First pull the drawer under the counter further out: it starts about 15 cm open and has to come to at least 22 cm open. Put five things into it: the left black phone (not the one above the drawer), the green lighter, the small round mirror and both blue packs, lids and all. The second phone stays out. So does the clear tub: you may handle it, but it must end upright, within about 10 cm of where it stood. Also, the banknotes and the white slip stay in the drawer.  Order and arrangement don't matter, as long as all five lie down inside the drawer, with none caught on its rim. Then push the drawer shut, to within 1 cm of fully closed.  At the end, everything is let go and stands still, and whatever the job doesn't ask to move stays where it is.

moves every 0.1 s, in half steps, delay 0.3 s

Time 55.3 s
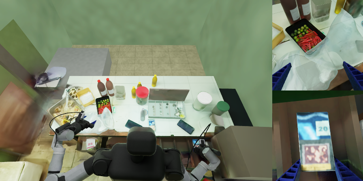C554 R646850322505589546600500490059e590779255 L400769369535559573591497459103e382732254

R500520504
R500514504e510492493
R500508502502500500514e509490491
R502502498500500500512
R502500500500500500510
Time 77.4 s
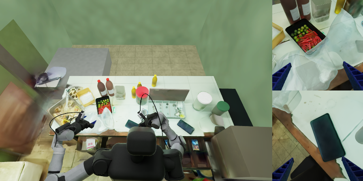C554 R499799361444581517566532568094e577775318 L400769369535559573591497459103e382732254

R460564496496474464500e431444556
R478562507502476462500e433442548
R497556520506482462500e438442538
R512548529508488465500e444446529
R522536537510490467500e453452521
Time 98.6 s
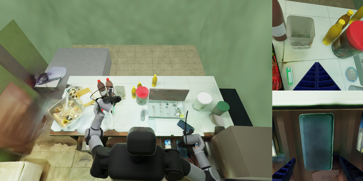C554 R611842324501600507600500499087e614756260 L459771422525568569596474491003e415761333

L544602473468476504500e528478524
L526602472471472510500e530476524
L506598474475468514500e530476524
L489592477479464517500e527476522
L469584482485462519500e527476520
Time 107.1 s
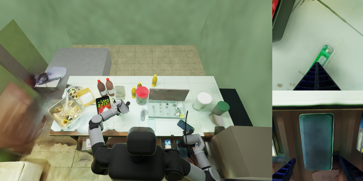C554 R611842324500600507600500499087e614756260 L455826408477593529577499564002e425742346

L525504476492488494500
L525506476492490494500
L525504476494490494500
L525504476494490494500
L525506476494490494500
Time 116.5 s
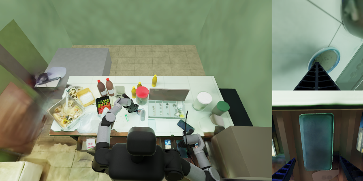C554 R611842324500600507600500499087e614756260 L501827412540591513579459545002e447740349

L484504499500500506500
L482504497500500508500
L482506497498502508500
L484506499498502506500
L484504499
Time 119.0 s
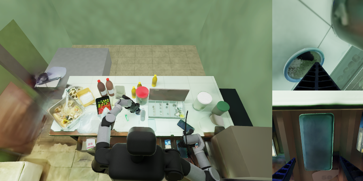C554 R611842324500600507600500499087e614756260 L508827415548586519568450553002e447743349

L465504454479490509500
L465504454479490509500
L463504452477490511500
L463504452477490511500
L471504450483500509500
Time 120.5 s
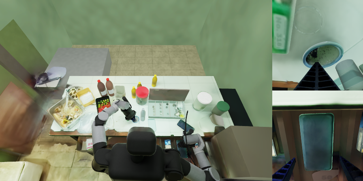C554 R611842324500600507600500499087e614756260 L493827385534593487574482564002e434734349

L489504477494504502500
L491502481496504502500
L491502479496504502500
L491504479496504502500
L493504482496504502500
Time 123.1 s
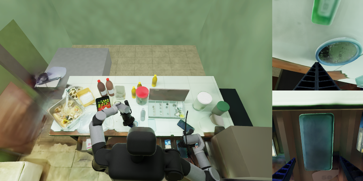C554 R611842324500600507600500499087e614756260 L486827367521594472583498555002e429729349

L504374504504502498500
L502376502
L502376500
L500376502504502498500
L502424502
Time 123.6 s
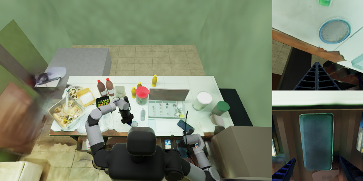C554 R611842324500600507600500499087e614756260 L484806366519594472584499555002e425717348

L504472502
L502496498
L502496498
hold
hold
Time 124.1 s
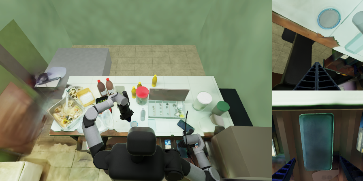C554 R611842324500600507600500499087e614756260 L484788366520595474584497554002e422707345

hold
L489490523506498500500e494498496
L449464579522498499500e475494487
L386428643538496498500e451492477
L320394671546488501500e432490464
L261376655547478507500e425488454
L228374605541470512500e425486446
L232390546529468512500e435488446
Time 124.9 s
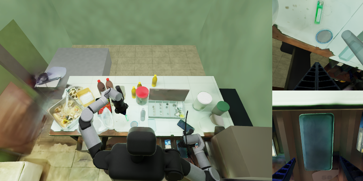C554 R611842324500600507600500499087e614756260 L468777386520598492584487553002e416706341

L280418503517474509500e453490455
L365454486508482504500e472494474
L445484491502492502500e489498489
L490498499
hold
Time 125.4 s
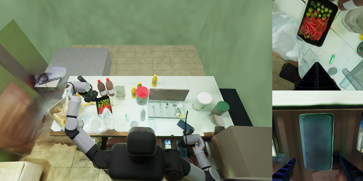C554 R611842324500600507600500499087e614756260 L407751403508597522573479565002e400703330

hold
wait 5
R470472526502498502504
R441446554504496502500
R424432573508492502508
R424432569508492502506
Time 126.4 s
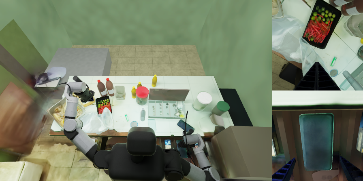C554 R610841324500600507600500499087e614757261 L403750402507597523572479566002e399703329

R424432569508490502509
R424432569508490502506e515480585
R455460543506494500500e513476553
R487488515
hold
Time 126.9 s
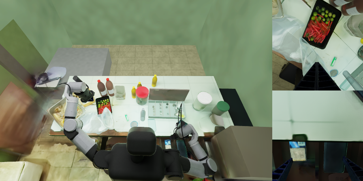C554 R592825340498599513600501504099e615758275 L403750402507597523572479566002e399703329

hold
hold
R476498507502496504500e494508508
R415492527509484513500e480532527
R337478548517470523500e457558557
R273452558526454530500e435570586
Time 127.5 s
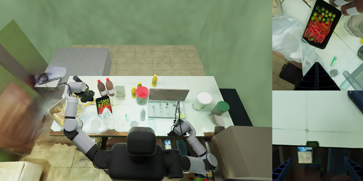C554 R588822344498599515600501506100e616757282 L403750402507597523572479566002e399703329

R236420548532442534500e416568607
R233396524534438532500e403552616
R261390494534440528500e400532608
R314402475531448520500e413516585
R390436475521466511500e443504554
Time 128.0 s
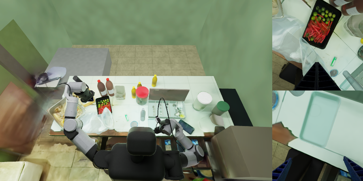C554 R539810355468591527589518542100e603769298 L403750402507597523572479566002e399703329

R455474489508486504500e477500521
R492496498
hold
hold
hold
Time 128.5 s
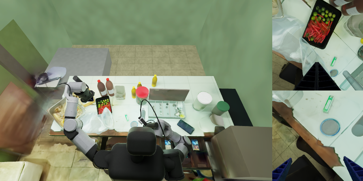C554 R506793352448580530569518570100e587773315 L403750402507597523572479566002e399703329

R496504502498504500500e496502500
R485516511492510500500e485502511
R469534522486516497500e467502524
R458550531482522493500e450500535
R452564533481526489500e438496540
R452576533483528483500e432492540
R456580531487530477500e426488541
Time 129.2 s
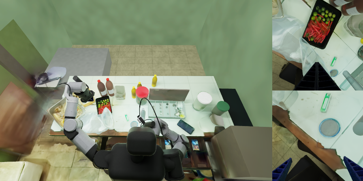C554 R502798355452583529576522561100e582773318 L403750402507597523572479566002e399703329

R464578530494528474500e426484539
R476570530502524474500e432482530
R486558529507522476500e441484524
R491542525507516480500e451486517
R497524516505508488500e471490510
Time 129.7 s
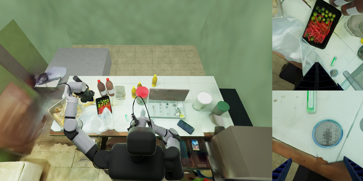C554 R492816364475592530592513537100e565771328 L403750402507597523572479566002e399703329

R498508506502504496500e488496505
hold
hold
hold
hold
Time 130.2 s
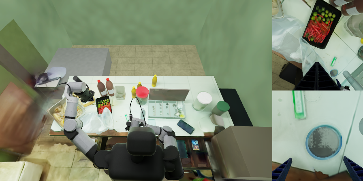C554 R490824368490593536596500527100e557768331 L403750402507597523572479566002e399703329

R503504512
R505506522
R510508529e513472521
R510508529e516466525
R512506531
R507506520
R504514508
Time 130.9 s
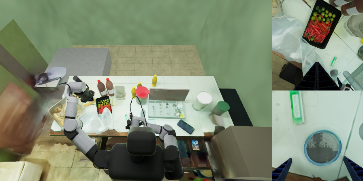C554 R491825372489593535596501527100e558766333 L403750402507597523572479566002e399703329

R502522502e504492506
R502522500e504490508
R504514502
R502508500500500498463
R502504500500500500463
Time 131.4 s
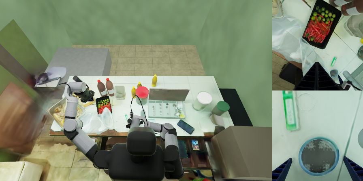C554 R492828375489593536596501527100e559763335 L403750402507597523572479566002e399703329

R500500500500500500476
R500500500500500500487
R500500500500500500487
R500500500500500500487
R500486500
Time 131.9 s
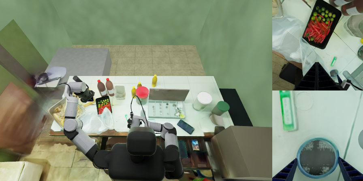C554 R492829375490593536596500527077e559762336 L403750402507597523572479566002e399703329

R500472500
R511464481496490498490
R524466462492480496490e535470514
R528466458490476497490e539464516
R528466458490474495490
R527466456490474495490
R526466458490476497490
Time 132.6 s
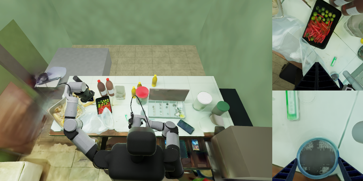C554 R495823370489595530594500535077e563758337 L403750402507597523572479566002e399703329

R548458469502474504490e576460497
R571448480513470513490e621452479
R585446483517466515490
R579448477517466517490
R579448479517468517490
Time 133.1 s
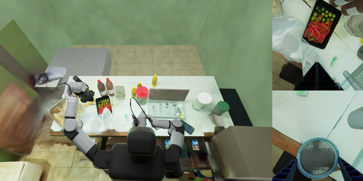C554 R505814361483596523583501556077e577750337 L403750402507597523572479566002e399703329

R581448477515470517490
R581446481515470517490
R583446481517470515490
R552470491510484507490
R518492497
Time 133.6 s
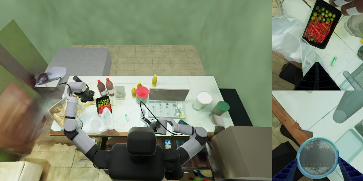C554 R526800356461588528561502579077e610737318 L403750402507597523572479566002e399703329

R496498498
hold
hold
R496500500e500504498
R494502502502500502490e500514498
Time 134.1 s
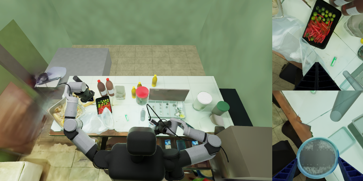C554 R534795354454584529553500585077e620725303 L403750402507597523572479566002e399703329

R494504506502500504490e500528496
R494506508500500504490e500544492
R497508514502504506490e497558488
R503510520502508508490e497570478
R515514521502514508490e494578466
R534516528502520508490e491584452
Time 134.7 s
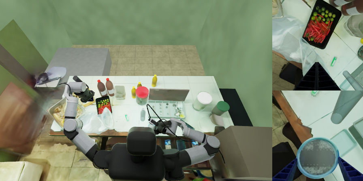C554 R533796355452583530553500585077e619732301 L403750402507597523572479566002e399703329

R554522525498528506490e486586439
R581532521496536504490e481582425
R605540510494542502490e476574407
R632552490488548499490e470564396
R650560467484550495490e463552390
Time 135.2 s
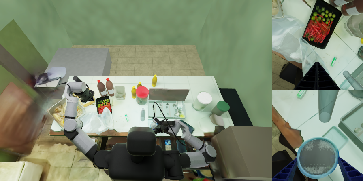C554 R540800361453579539566503575077e617752290 L403750402507597523572479566002e399703329

R665566440482554493490e459538384
R667566412479554489490e455524383
R661562388475552487490e453512391
R647552375475548487490e454502405
R626540372475544489490e455494417
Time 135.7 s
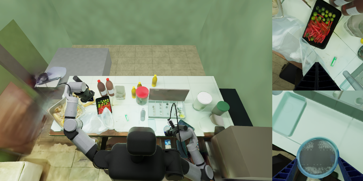C554 R576814353474586545591507540077e608766265 L403750402507597523572479566002e399703329

R599528382479536491490e462492434
R573516407483526491490e471490452
R543510441490516495490e484492473
R517504477496506498490e493498488
R506502492
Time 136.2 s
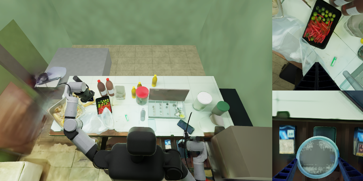C554 R607824324497595532600502504077e598766243 L403750402507597523572479566002e399703329

hold
hold
hold
hold
R500512494
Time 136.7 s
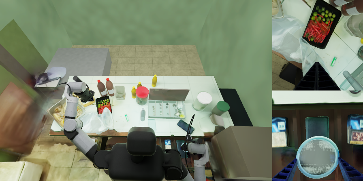C554 R611825319500596529600500499077e596765240 L403750402507597523572479566002e399703329

R501522488
R499528484
R499526484
R499526484e489494485
R499522488
R499522486
R499524486
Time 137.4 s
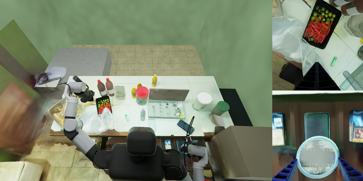C554 R611830316500596530600500499077e593766238 L403750402507597523572479566002e399703329

R499528484
R499528484
R499528484
R499522488
R498522492
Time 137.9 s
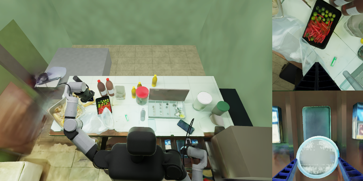C554 R611836313500596529600500499077e590766235 L403750402507597523572479566002e399703329

R500526494
R500532492
R500522494
R498520500
R498526504
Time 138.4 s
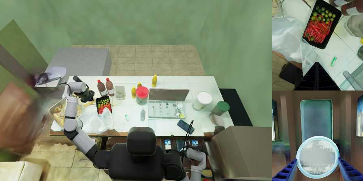C554 R611842311500596529600500499077e587767234 L403750402507597523572479566002e399703329

R498530504
R498530504
R498530504
R498528504
R498520502
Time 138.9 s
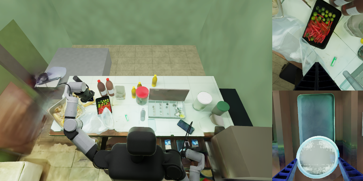C554 R611849310500596529600500499077e586769234 L403750402507597523572479566002e399703329

R498516502
R498508502500500500514
R498504502500500500507
hold
hold
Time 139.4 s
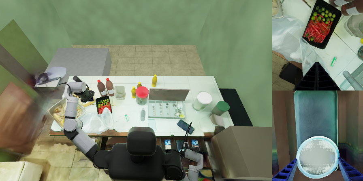C554 R611854311500596529600500499078e585771236 L403750402507597523572479566002e399703329

hold
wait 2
R500452496
R502404492
R482400529504496498488
R454422563506494498488
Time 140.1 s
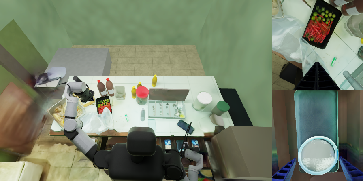C554 R610853311500596529600501499084e585771236 L403750402507597523572479566002e399703329

R439430584506490500482
R439430582506490500488
R439430584508490500482
R439432582506490500488
R463458550504494500493e543492551
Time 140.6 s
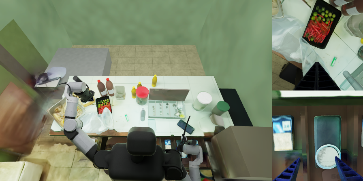C554 R602832322499595531600501501065e591769240 L403750402507597523572479566002e399703329

R487484519e527482512
R500500496
hold
hold
R486500505500496502500e500502504
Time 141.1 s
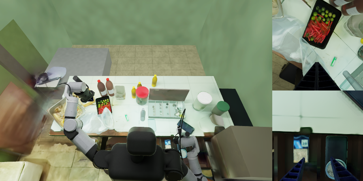C554 R593822334498594535600501505051e600771253 L403750402507597523572479566002e399703329

R458500527504490506500e497514524
R415498555509480511500e495528552
R376490576511472515500e491540581
R347480585513464515500e484542605
R327468585515456513500e479536621
R316458573515450511500e474526632
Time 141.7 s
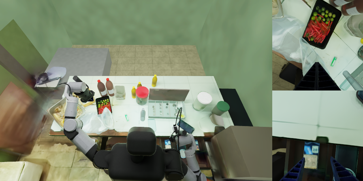C554 R580821342489592537599506515050e599774260 L403750402507597523572479566002e399703329

R321450557516448505500e468514632
R336448540518450499500e464502626
R357452523516454495500e463492612
R386460509514462493500e466484594
R418470503512470493500e474484570
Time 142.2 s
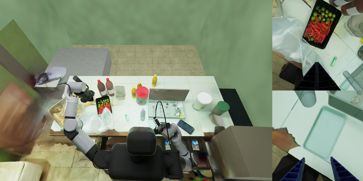C554 R537812359465585539584510554050e593781289 L403750402507597523572479566002e399703329

R452482501508482496500e484488541
R482494501504494498500e493496516
hold
hold
hold
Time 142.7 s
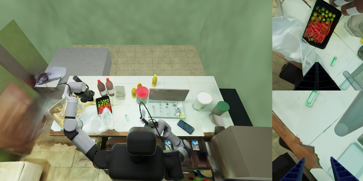C554 R515804361459583537567500574050e586778308 L403750402507597523572479566002e399703329

hold
R494500504e496500504
R477506511496504504500e487498517
R451514523490510507500e474494534
R430522530486516507500e459488551
R414528537486518507500e448482559
R408536540488520503500e440476564
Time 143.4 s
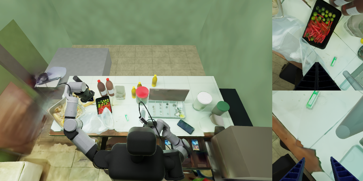C554 R511805363458583537569503572050e584777311 L403750402507597523572479566002e399703329

R408542542490522499500e432468566
R410544542494522494500e428460565
R423546547498524492500e426454561
R437542552503524490500e427450553
R455536559509524487500e430450542
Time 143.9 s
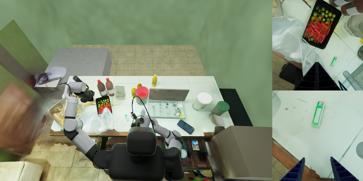C554 R489813372461585535581513557050e570772325 L403750402507597523572479566002e399703329

R470524560513522489500e438454534
R481516557515518491500e449460523
R489508549514512493500e461468516
R496502530510508495500e477480509
R501500514506504498500e490492503
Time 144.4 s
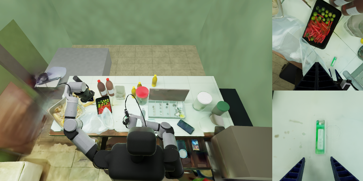C554 R475822385476585547592505538050e553761337 L403750402507597523572479566002e399703329

hold
hold
hold
hold
R500510502
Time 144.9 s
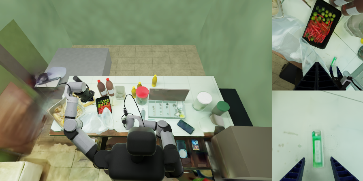C554 R474823390481583553594500534050e548757338 L403750402507597523572479566002e399703329

R500522502
R502532500
R502528500
R502520500e498492504
R502514500e498486508
R504504504500500498460
R504502504500500498460
